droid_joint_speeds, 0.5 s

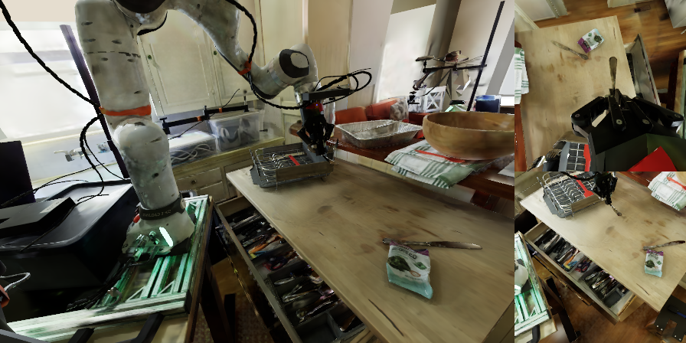R joints 34 4 -20 -126 -29 124 -68, 531 44 258, 7 -42 -90, -99 -16 0, 8. Camera 277 -549 500, 6 90 -43, 99 -11 -11

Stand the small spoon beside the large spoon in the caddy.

[0.06, 0.20, 0.13, 0.16, 0.47, 0.50, 0.36, 1.00]
